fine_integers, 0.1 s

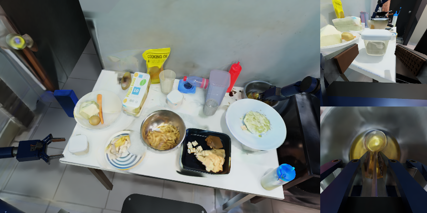R 757 -435 43, 43 13 -89, 5 -99 -12, 17. L 320 497 49, 34 -92 -20, -94 -35 -1, 73. Camera 17 -1 931, 56 9 -82, 16 -99 0
75677,-43495,4342,-29398,-371,-6708,1714,31976,49654,4873,16401,-11491,13444,7338

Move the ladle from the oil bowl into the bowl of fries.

75676,-43495,4342,-29410,-370,-6725,614,31978,49653,4869,16395,-11504,13449,7540
